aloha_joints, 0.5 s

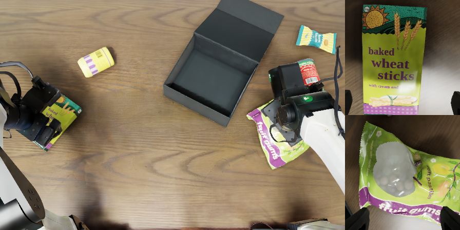R joints 11 84 54 -48 15 65, 285 -243 107, 24 -23 -94, -81 -59 -6, 66. L joints 28 98 63 -49 15 62, 298 363 80, 21 -17 -96, -56 -83 3, 90. Camera 22 39 913, 33 0 -94, -1 -100 0
[0.485, 1.708, 1.097, -0.855, 0.268, 1.085, 1.00, 0.191, 1.461, 0.939, -0.842, 0.265, 1.136, 0.73]

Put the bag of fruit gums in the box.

[0.476, 1.714, 1.126, -0.858, 0.253, 1.103, 1.00, 0.113, 1.676, 1.178, -1.009, 0.140, 1.260, 0.73]
